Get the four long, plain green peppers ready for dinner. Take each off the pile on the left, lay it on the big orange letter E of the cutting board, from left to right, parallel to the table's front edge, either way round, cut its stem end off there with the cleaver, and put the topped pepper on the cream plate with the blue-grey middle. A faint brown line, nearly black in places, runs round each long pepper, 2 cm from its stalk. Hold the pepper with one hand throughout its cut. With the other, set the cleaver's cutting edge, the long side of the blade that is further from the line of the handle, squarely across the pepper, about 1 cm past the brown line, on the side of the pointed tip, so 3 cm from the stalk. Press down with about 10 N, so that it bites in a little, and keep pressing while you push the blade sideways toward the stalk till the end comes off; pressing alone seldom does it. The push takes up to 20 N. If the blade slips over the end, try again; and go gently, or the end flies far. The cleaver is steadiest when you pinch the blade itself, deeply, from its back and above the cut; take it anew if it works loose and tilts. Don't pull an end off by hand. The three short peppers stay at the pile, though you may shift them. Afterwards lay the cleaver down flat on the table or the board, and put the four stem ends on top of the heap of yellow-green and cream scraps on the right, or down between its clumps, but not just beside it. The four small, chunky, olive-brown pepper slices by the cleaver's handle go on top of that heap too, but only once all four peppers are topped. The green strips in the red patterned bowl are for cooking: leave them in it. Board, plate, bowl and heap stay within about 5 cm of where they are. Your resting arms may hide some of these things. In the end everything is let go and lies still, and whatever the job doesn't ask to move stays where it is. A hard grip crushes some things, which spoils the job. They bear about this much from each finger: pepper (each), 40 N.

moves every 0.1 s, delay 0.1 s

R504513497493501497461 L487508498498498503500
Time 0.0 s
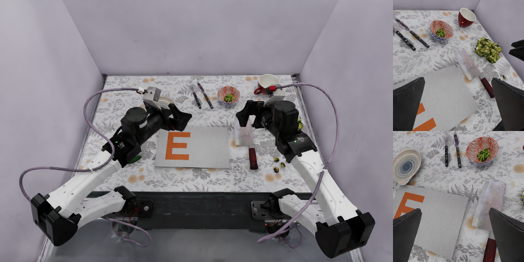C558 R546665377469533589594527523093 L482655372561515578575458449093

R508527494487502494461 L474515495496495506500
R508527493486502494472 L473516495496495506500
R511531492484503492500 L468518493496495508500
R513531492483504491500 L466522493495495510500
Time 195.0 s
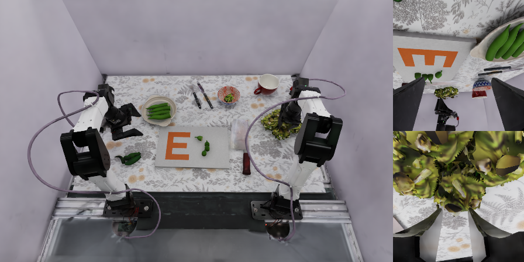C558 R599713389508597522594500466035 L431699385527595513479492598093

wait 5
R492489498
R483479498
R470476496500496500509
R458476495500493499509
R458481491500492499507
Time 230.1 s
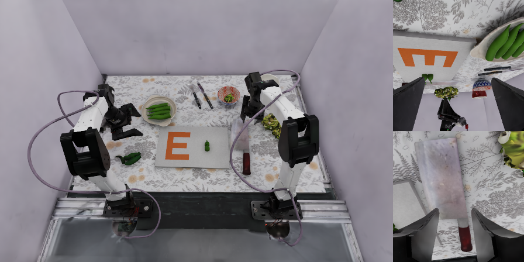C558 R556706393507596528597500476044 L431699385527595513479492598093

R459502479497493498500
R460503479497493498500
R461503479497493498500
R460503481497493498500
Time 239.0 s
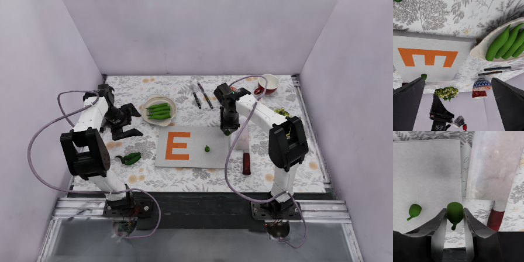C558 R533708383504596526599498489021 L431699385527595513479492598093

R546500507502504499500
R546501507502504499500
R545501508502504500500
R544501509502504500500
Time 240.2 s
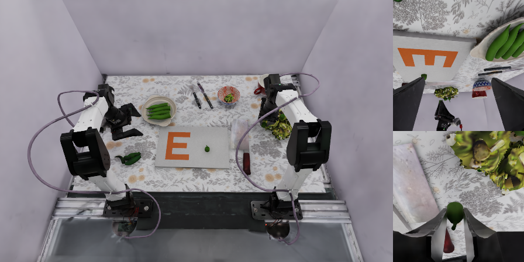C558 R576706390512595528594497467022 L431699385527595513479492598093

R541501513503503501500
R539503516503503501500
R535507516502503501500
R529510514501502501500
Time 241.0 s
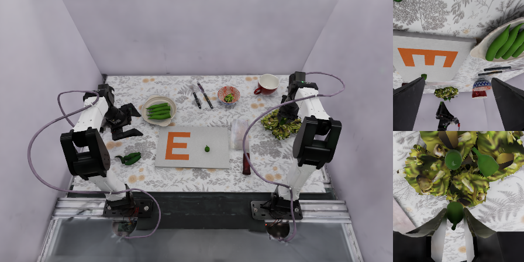C558 R597706393516595528591497458022 L431699385527595513479492598093

R507513508
R505513507
R505515506
R506517505
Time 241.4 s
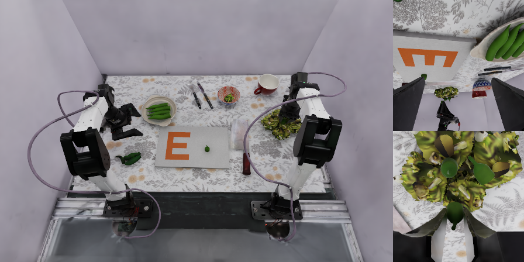C558 R598707395516594530591498459022 L431699385527595513479492598093

R506520504
R505520502
R503519501
R502518499
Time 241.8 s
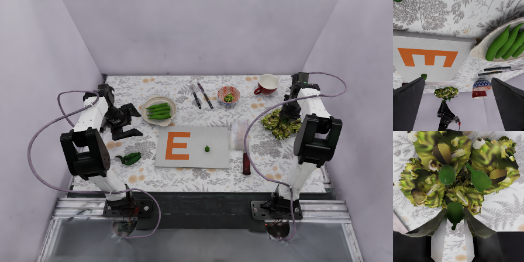C558 R600708396516594531591498459022 L431699385527595513479492598093

R501517498
R501517497
R501517497
R501517497
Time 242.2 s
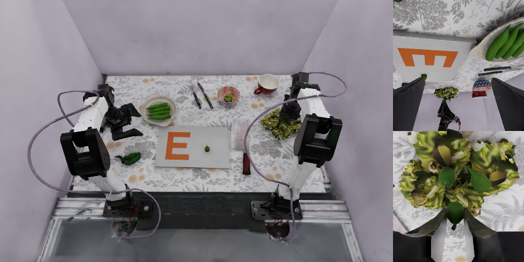C558 R600709397516594532591498459022 L431699385527595513479492598093

R500515497498500501514
R500509499499500501511
R499502501501500500509
R500498502
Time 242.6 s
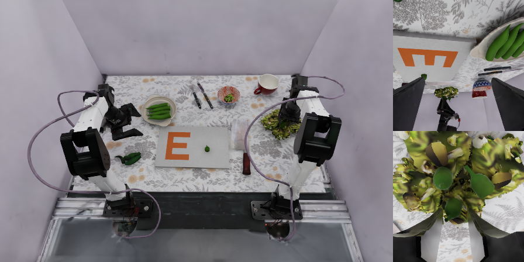C558 R600713395515595529591498459033 L431699385527595513479492598093

hold
hold
hold
hold
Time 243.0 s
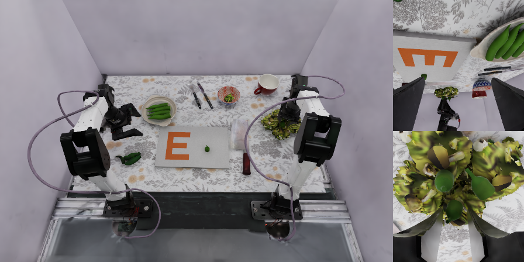C558 R600713396515594530591499460033 L431699385527595513479492598093

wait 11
R491488497
R483478495
R470476490500496500511
R459477489499492500511
R459483490499490500509
R458493487497489500500
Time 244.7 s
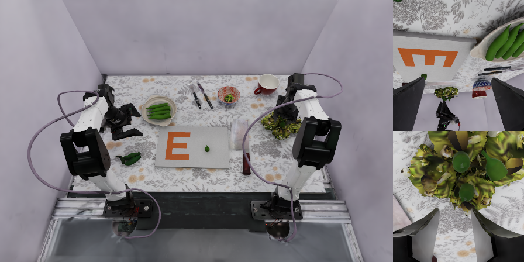C558 R593707394513594532594499465043 L431699385527595513479492598093

R459501484496488500500
R457504482496487500500
R454503483497486499500
R453501485498486499500
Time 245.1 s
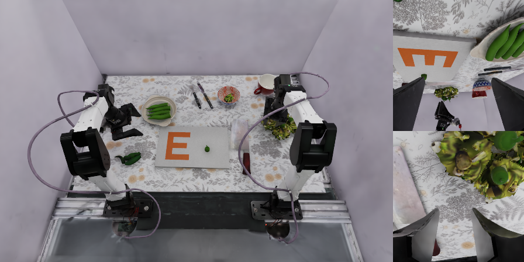C558 R580706390508595531597499477044 L431699385527595513479492598093

R455501486498486499500
R456502485497486499500
R457504484497486499500
R457504483497486499500
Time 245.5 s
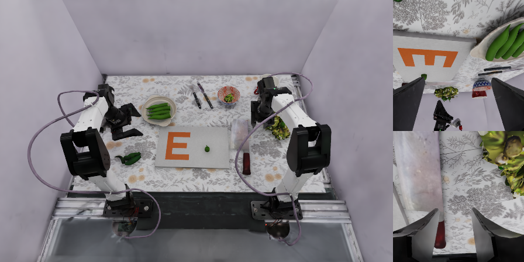C558 R565706387504595531600498493044 L431699385527595513479492598093

R456503483497485499500
R456502483497485499500
R456502484497486499500
R456502484497486499500
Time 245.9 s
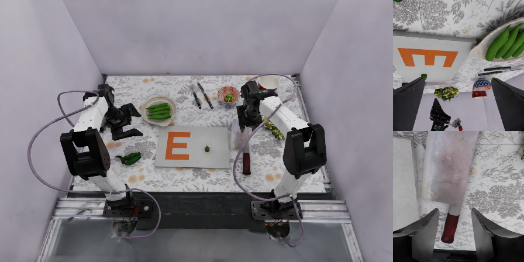C558 R552707382499596529600498509044 L431699385527595513479492598093

R455502485497486499500
R455502487497486500500
R453503489497486500500
R452504490497486500500
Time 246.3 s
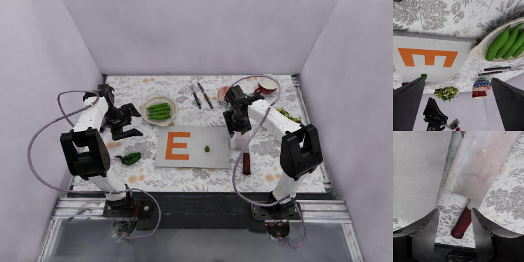C558 R539707377495596527597498525044 L431699385527595513479492598093

R452505490497486499500
R452507489497485499500
R453508489497485499500
R457509490496486499500
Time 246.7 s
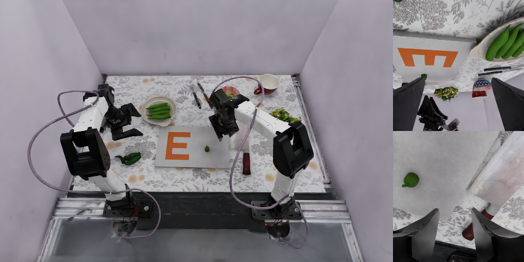C558 R525708374492596525592498539044 L431699385527595513479492598093

R466508492497489499500
R473510494497493499500
R478512495498496499500
R479513497498497499500
